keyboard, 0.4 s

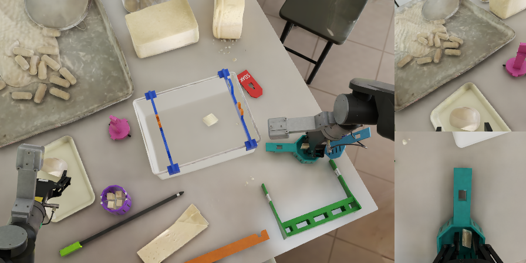R 280 952 292, -9 100 2, 3 -1 100, 20. L -348 887 204, -12 72 69, 97 22 -7, 70. Camera 968, 0 94 33, 100 0 0

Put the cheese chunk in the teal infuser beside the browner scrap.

R> a7 r42 w2 q3 j3 x1
